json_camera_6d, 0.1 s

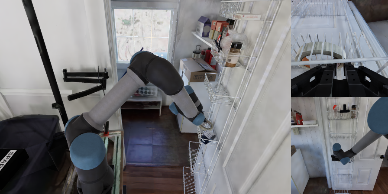R 421 159 1092, 56 71 43, 14 -59 80, 13. Camera 672, 2 -85 -53
{"arm": {"position": [0.421, 0.159, 1.092], "rotation": [-0.816, 0.389, 0.427, 0.136, -0.588, 0.797], "gripper": 0.013}}

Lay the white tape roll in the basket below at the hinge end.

{"arm": {"position": [0.421, 0.159, 1.093], "rotation": [-0.822, 0.383, 0.421, 0.128, -0.596, 0.793], "gripper": 0.027}}
